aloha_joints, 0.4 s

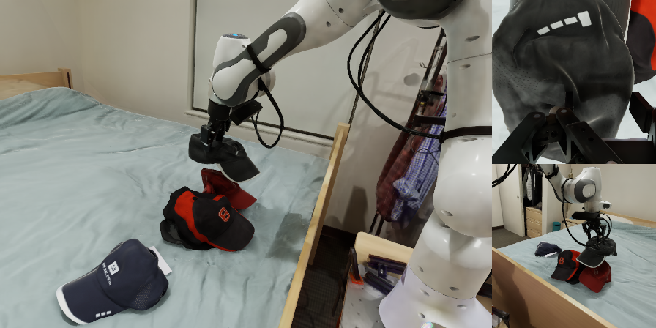R joints -23 19 5 -114 -9 147 -8, 635 -219 239, 22 -14 -96, 6 99 -13, 59. Camera 193 529 578, 36 -84 -42, -90 -43 10
[-0.395, 0.329, 0.079, -1.983, -0.159, 2.567, -0.142, 0.67]

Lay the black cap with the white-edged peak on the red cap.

[-0.460, 0.366, 0.122, -1.979, -0.065, 2.636, -0.249, 0.22]
